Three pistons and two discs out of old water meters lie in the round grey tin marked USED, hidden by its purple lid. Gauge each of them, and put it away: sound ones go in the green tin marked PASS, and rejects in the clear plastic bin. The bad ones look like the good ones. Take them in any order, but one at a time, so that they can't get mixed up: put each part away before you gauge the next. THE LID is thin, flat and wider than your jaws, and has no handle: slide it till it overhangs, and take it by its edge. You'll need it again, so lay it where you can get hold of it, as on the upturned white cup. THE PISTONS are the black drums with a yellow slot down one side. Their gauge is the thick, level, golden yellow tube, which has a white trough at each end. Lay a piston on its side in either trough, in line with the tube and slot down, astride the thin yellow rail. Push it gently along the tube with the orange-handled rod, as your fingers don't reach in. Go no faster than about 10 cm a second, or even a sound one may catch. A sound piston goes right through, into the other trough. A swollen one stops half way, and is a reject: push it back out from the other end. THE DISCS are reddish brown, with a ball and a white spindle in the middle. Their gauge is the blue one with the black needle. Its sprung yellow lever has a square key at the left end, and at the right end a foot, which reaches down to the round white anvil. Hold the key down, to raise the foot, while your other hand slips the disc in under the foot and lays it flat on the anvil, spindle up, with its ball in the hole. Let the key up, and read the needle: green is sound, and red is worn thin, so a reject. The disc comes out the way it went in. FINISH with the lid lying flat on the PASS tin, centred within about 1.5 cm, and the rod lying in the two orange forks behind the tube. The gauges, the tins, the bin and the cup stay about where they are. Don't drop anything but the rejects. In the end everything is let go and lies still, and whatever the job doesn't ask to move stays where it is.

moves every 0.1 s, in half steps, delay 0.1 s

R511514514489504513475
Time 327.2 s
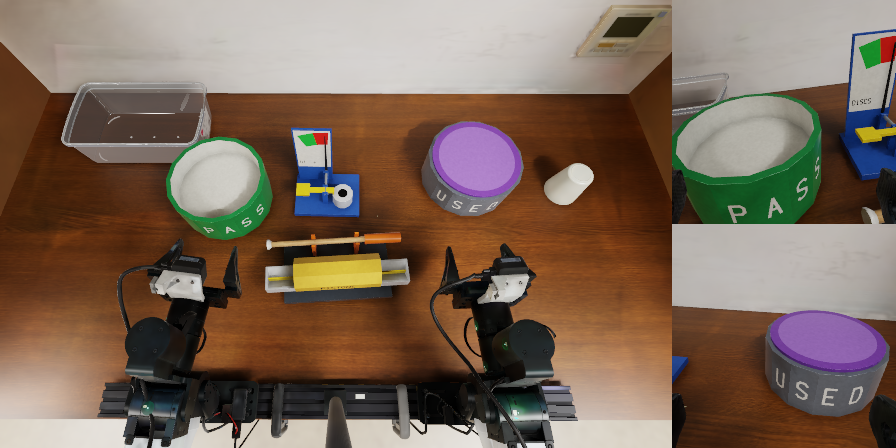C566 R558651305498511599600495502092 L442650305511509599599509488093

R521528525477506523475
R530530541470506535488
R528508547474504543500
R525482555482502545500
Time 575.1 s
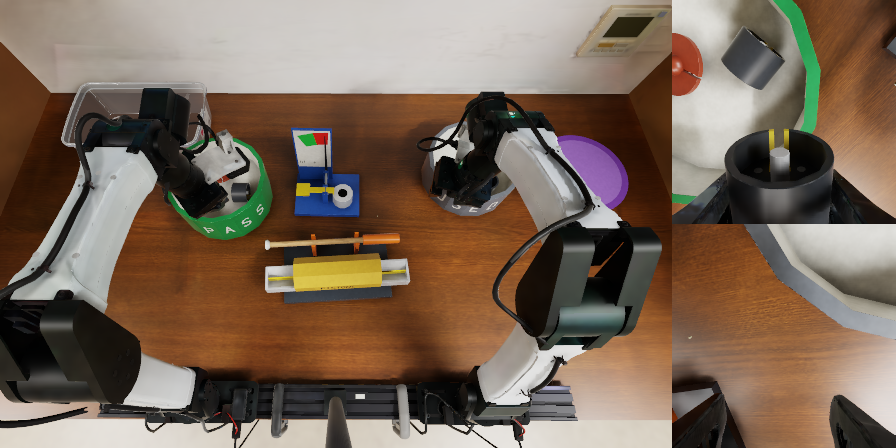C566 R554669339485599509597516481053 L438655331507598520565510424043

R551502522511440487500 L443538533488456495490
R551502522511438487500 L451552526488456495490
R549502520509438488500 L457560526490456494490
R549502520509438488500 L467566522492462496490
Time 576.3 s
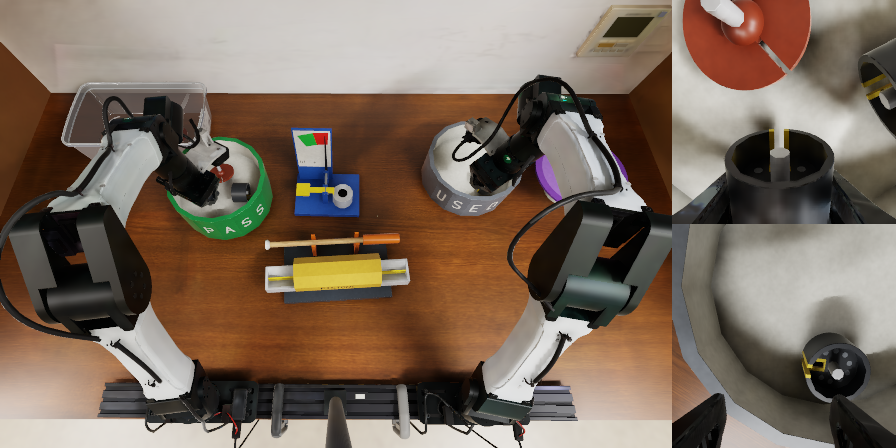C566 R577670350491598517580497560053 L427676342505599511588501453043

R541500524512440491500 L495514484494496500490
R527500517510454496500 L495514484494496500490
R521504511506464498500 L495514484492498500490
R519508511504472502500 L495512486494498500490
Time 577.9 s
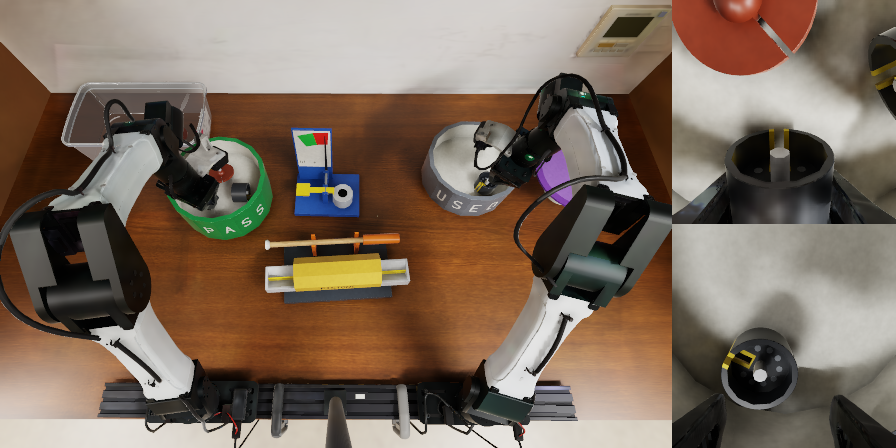C566 R586674356490598518554490584053 L426678341504600508589500454043

R494502498
R496502498
R498502498
R500504498
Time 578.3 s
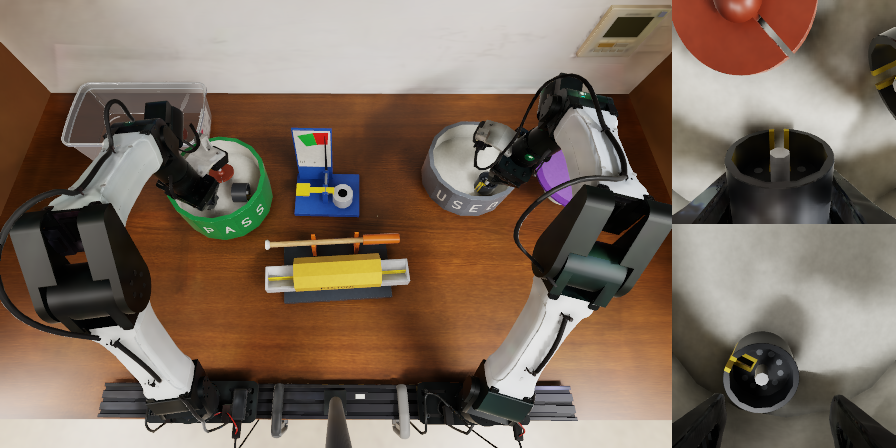C566 R586674356489598518553490584053 L426678341504600508589500454043

R500504498
hold
R502504498
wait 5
R496500502496490492500 L500500502500500500520
R490500504493480482500 L500500502500500500520
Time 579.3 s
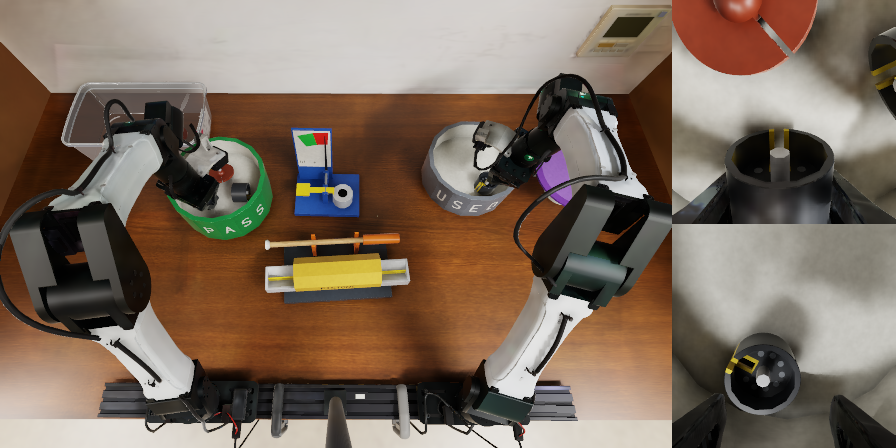C566 R586674356488598518553490585053 L426678341504600508589500454043

R490498508493474470500 L500494502502500500513
R486492511492470462500 L500488502
R486488511490470458500 L500468504510500502500
R492488508488470457500 L498448510516500501500
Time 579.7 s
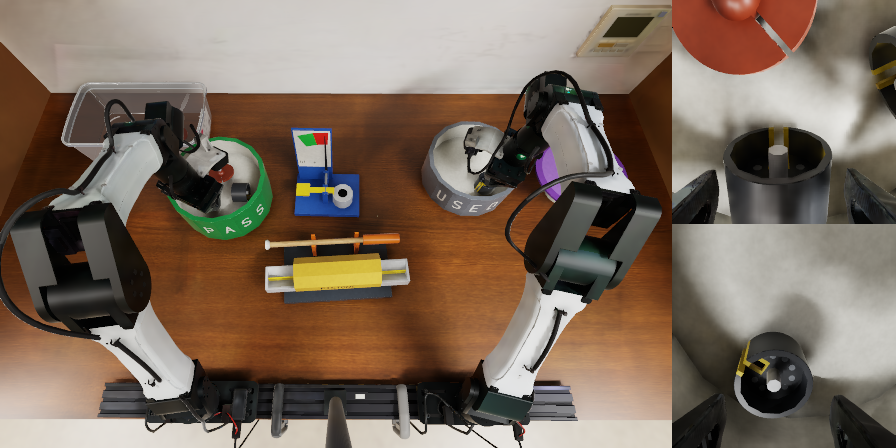C566 R583675355497599511542492591053 L426679340505600508589500454062

R500490508490476460500 L499430512518500501500
R506490506492482466500 L499418512520500503500
R506488506497488474500 L499416518522500503500
R506488506499492480500 L499428516520500503500
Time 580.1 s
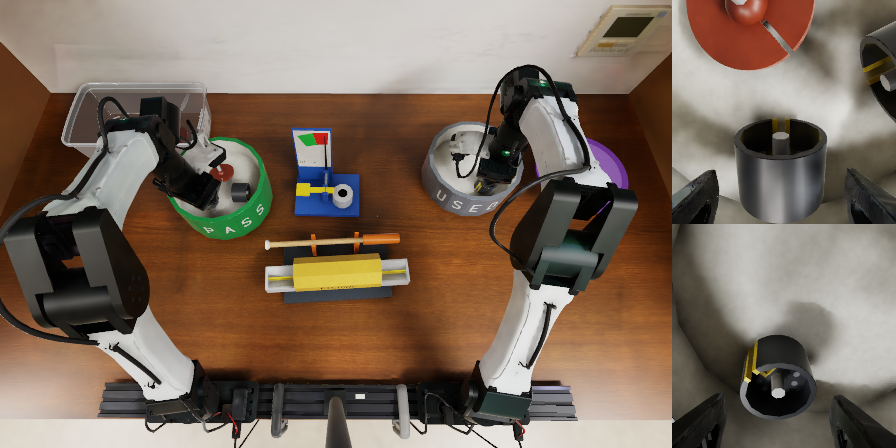C566 R582675355511599505530492595053 L426674341504599511589501454062

R504488508499494484500 L500436508514500501500
R500488508501494488500 L502442502510500502500
R498490510502496492500 L500442502510500502500
R496490508502496492500 L500442504512500501500
